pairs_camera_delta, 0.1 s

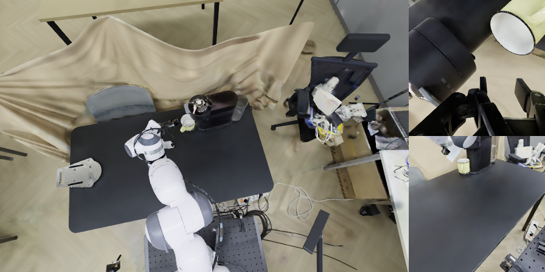R -166 -96 1119, 56 -48 68, -74 7 66, 40. Camera 1258, 0 -31 -95

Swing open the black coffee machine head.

position x=+9 y=+10 z=-21 rotation rx=-1.3 ry=+10.7 rz=-9.8 grip=-1
